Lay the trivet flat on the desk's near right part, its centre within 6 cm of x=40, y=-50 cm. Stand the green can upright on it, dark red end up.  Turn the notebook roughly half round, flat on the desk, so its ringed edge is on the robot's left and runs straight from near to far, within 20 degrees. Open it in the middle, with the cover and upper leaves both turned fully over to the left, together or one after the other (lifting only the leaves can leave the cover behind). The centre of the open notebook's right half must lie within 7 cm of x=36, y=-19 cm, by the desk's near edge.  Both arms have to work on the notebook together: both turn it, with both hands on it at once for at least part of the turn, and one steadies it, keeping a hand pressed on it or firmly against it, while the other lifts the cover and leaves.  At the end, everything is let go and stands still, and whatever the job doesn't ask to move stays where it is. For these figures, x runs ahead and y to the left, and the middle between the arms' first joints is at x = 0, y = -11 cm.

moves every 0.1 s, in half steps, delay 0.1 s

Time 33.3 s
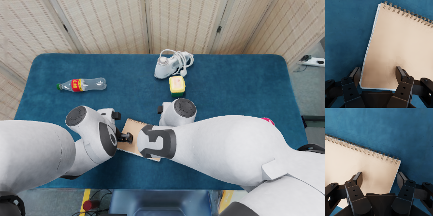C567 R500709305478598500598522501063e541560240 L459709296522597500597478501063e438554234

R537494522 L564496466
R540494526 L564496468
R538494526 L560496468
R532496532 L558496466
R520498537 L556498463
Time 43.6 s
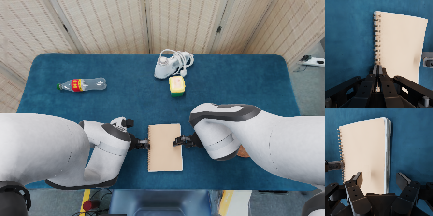C567 R518708294441581497581559504062e565558238 L483708292557582504582443505002e436557239

R482500499
R480500499
R480502499
R480502499
R480502499
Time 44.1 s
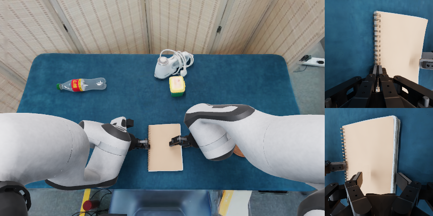C567 R514708294441581497581559504063e564559239 L483708292557582504582443505002e436557239

R478500499
R478494497
R480488499
R486480499
R486474497
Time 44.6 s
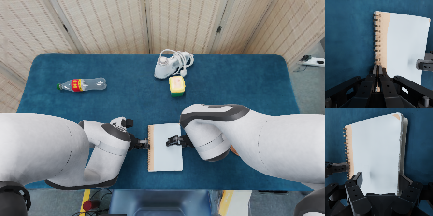C567 R511707294442581498581558504063e562558238 L483708292557582504582443505002e436557239

R488464497
R490462497
R494470496 L502502500
R494476496498500502489 L504504498
R494482496498500502489 L504504498
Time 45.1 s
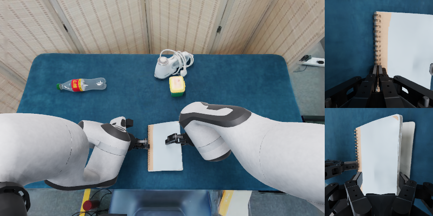C567 R510699294442581498581558504059e559554231 L483708292557582504582443505002e436557239

R494480494498498502493 L504504498
R492480494 L504504498
R494482496 L504504498
R496484496 L504504498
R496484496 L504504498
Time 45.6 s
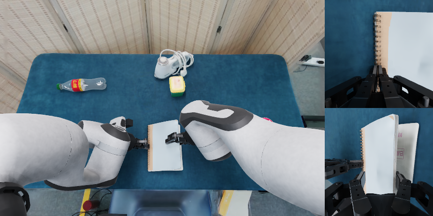C567 R509695294441581498581559504052e557552228 L483708292557582504582443505002e436557239

R498490496 L504504498
R500496496 L504504498
L504504498
L504504498
L504504498
L504504498
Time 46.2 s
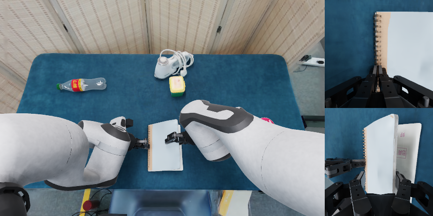C567 R509694293441581497581559504052e556551226 L483708292557582504582443504002e436557239

L504504498
L504504498
R492482498501500484490 L502504498
R484462499502500468490 L500502498
R466444498503500458483 L496502498
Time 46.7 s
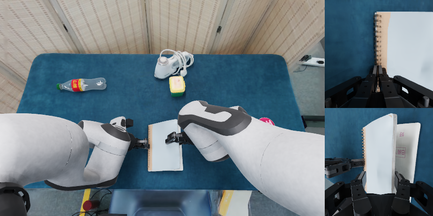C567 R509692293450586497586551504042e554550223 L483708292557582504582443504002e436556239

R456442497502500460490 L494500496
R460458496500502462485 L488498497
R500500500500500500500 L500500500
R500500500500500500504 L500500500
R514506501500502502508 L504498502
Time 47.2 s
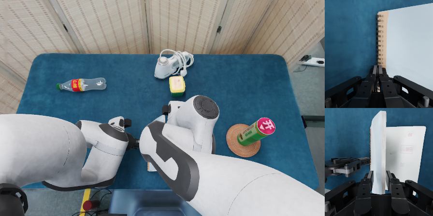C567 R502684292466594498594534504027e544546210 L482707292557582504582443504002e435556238

R494492504502500492505
R486492501
R504500502
R482486505501500488492 L488496497
R454466507505500476492 L476492493
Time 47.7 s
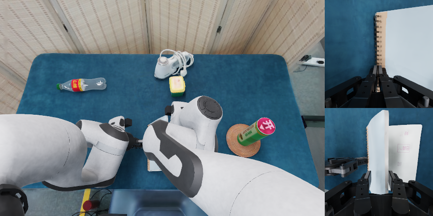C567 R501683292471596498596529505029e544546210 L482707292557582504582443504002e435555237

R438464504504500470490 L450480495
R448474497502500472495 L436468496
R464488502500502474495 L432466498
R462492504501502476500 L434472496
R456494501503500476500 L434480496
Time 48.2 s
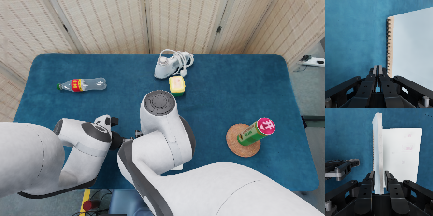C567 R488677292495600500600505505019e543547211 L467701291557582504582443504002e431552231

R462496500503500476500 L430480496
R474498504501500484500 L452484497
R474502504501502484500 L452488497
R472504502501502480500 L446490497
R458506499503500476500 L424488499
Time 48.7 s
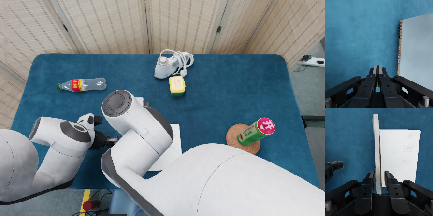C567 R480677292514599502599486505019e542550221 L452698291556583504582444505002e428550226

R468502502501500484500 L448488497
R474510508501500484500 L454492497500500500514
R468518504501500480500 L448494497500500500513
R450522501501502476500 L422490499500500500511
R464514500501502484500 L446492499
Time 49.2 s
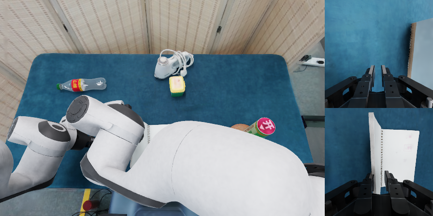C567 R470680291530595502595469505019e537557233 L436697291557582504582443505015e423549224

R476514505503500484509 L454494501500502500515
R476522505503500480509 L448496499500502500515
R458534499500500474506 L422494497500500500512
R466524502501500484500 L446494497
R483518509503500484507 L456498499500500498515
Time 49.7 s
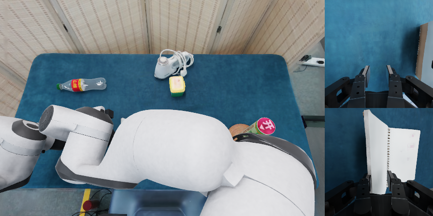C567 R462687290546589503589454505028e526568244 L421695290557582504582443505030e419550224

R486518507503500480507 L450500501500500500515
R472534500500502474507 L422498499500500500512
R472530500501502484500 L446494499
R488520507501500486508 L456496501500502498515
R496514508501500486508 L448498501500502500515
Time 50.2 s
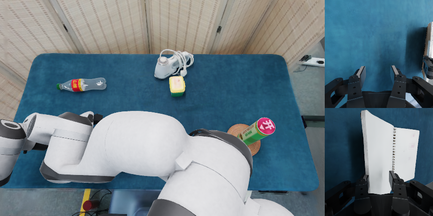C567 R458692291559581503581441504038e514580249 L409695290557582504582443505049e414551225

R488530501501500480505 L422498497500500500512
R484528499501500488500 L446496497
R492522502502500494507 L456498499
R498518506500500500508 L448498501
R498526504500500500508 L438498500
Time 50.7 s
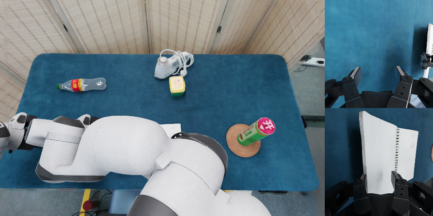C567 R457698291566575503575434504050e508588250 L394694290556583504583444505060e410553227

R494532500500498500506 L448496497
R494526502502500500506 L464500500
R490516503502500500506 L478500501
R488512503 L488500499
R482506501
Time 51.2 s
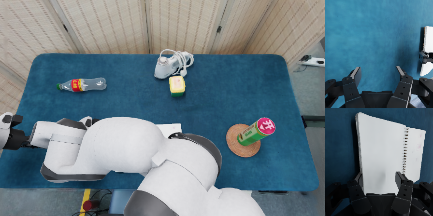C567 R455704291566575504575434504058e506592250 L385694290557582504582443505060e406555229

R480500499
R476498499
R474496502
R476480501
R478460499
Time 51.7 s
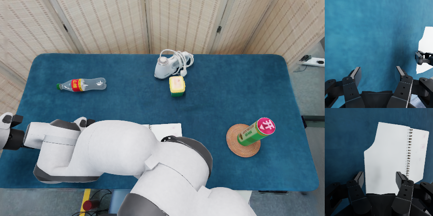C567 R449704291566575504575434504058e504593249 L385694290557582503582443505060e406555229

R492436498
R504428500
R514434499
R510466499
R510476497
